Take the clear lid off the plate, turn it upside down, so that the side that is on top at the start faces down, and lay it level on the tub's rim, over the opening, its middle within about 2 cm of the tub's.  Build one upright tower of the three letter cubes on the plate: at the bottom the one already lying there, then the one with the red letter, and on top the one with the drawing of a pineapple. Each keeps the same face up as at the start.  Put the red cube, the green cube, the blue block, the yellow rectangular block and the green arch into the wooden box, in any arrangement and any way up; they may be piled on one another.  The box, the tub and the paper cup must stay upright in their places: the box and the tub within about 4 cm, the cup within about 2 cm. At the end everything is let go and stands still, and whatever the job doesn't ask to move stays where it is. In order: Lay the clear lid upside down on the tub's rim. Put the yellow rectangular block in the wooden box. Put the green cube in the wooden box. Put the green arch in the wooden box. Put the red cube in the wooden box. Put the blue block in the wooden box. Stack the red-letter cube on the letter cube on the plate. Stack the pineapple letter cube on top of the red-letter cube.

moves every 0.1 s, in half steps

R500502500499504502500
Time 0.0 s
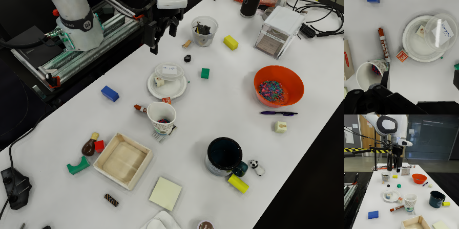C562 R492631376492600494556509582088e407520444

R502506501498508503500
R503518502497526510493
R508528503494542518493
R510542503490560528491
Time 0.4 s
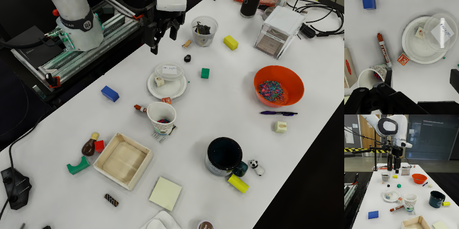C562 R492634377488599494566513574080e409520442

R514548498488574534500
R518552494487578536491
R520552491487580536495
R522552489487578536491
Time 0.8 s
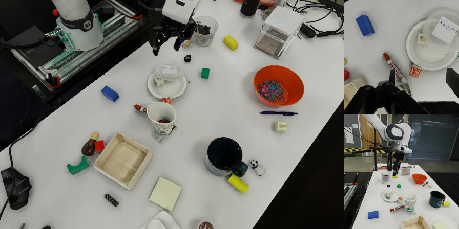C562 R493642379470595496585528544071e421522434

R522550489489578537495
R522548492489578537493
R523548493487578536500
R523548493487578536492
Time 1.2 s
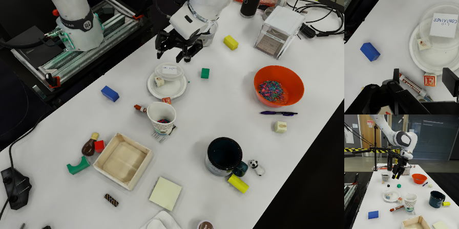C562 R495650380455589507589544507062e433526422

R524548496487576536495
R524546499489576537492
R524546501489578537495
R528548507490580535492
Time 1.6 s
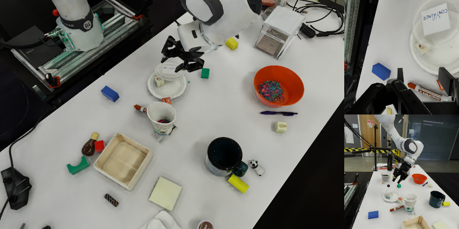C562 R496658379446582519577558471052e444534412

R531548509491580534495
R530546511491578534493
R530544511491576534500
R528546510494568531495
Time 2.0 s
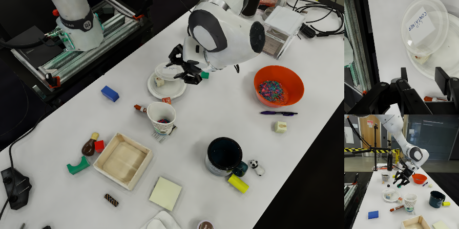C562 R498666380444575536551565443044e452543404

R528550510493560528500
R524554509495546522500
R521554509498534516500
R517544508498522512500
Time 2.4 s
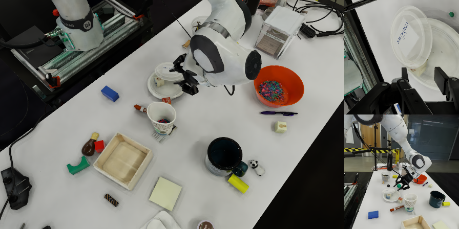C562 R499675381446571546531567433042e457550399

R516534505499516507500
R518518504500510503500
R519508502500508500500
R517500501498506499500
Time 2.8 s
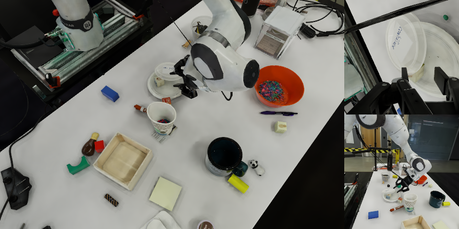C562 R500679381446569548527568432042e459554398

R516498502498506499500
R513498503498506499500
R513498503498506499500
R512498502
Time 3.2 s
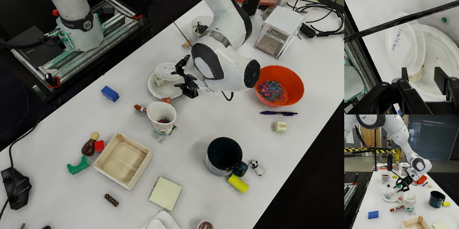C562 R501678382447569548526568431042e459554398

R507500501
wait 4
R495504503
R489506507
R480512515502502501500
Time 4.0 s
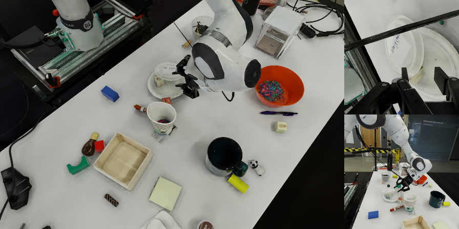C562 R501679382448570549526567431042e459554398

R470518522
R466522524
R466524524
R467522525
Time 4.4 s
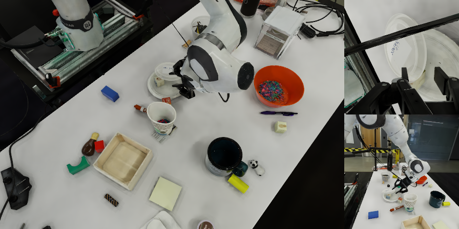C562 R498682384447569550525568431042e459554398

R470522525
R474516523
R477512520
R482504516
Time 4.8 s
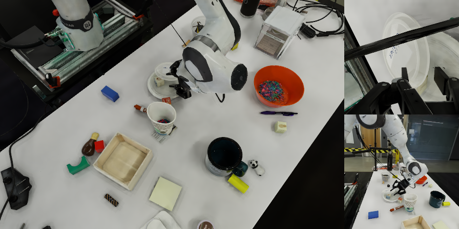C562 R496686386447569550524568431042e459554398

R486500512
R490496510
R491494508
R491494508
R491494508
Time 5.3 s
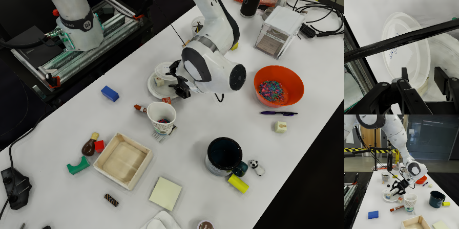C562 R495687387447569550524568431042e459554398

R491494505
R492494504
R495492503
R497494500
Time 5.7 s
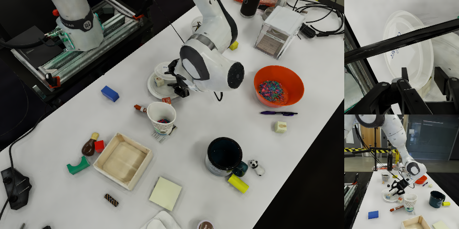C562 R494686388448569550524568431042e459552399

R500494500
hold
hold
hold
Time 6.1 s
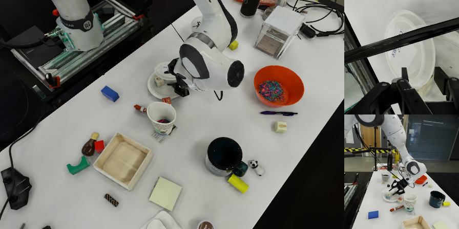C562 R494685388448570549524568431042e458552399

hold
hold
R500502500500500500460
R500502500500500500460
R500502500500500500463
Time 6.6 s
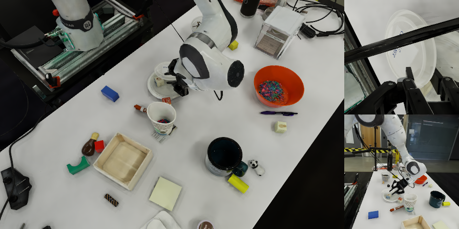C562 R494685388448569549524568431028e458552399

R501504498500500500471
R500508497500500500475
R500510497500500500476
R500510497500500500476
R500510497500500500476
R500510497
R500510497
R500510497
R500510497
R498504499
R498498499
R498484506
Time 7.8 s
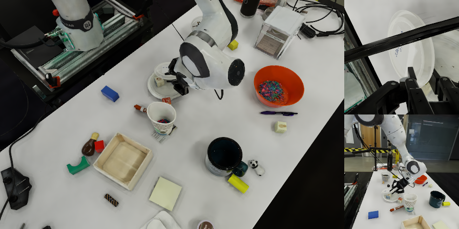C562 R494684388448570549525568431023e458551400

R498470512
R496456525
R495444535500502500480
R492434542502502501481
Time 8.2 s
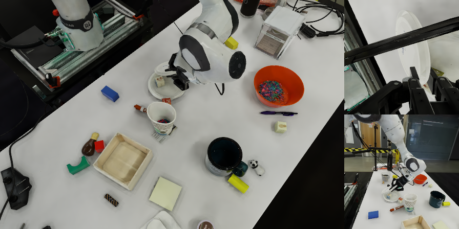C562 R494679390448570549526567431017e456547402

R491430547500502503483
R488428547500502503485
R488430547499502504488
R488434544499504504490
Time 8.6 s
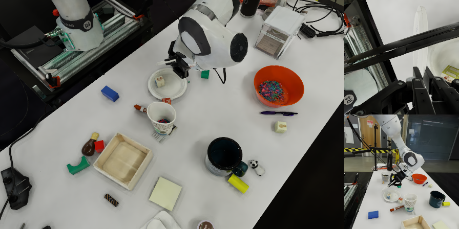C562 R494670396448570549528568432007e452541407

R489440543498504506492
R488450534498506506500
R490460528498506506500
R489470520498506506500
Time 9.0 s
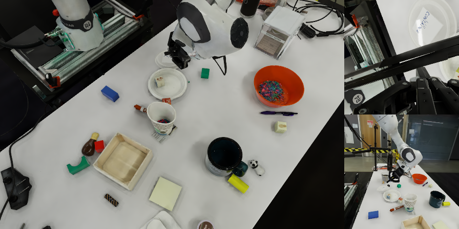C562 R493664400449571548528567431000e449537411

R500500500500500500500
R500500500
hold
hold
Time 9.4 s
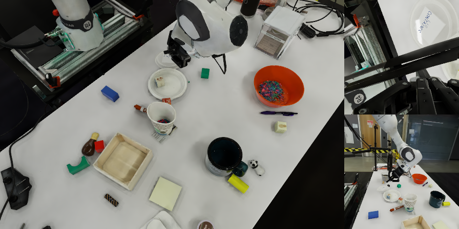C562 R493664401449571548528567431000e448536411

R502504501500498497514
R502504504501494496500
R501512521502480481509
R500518536505466468500
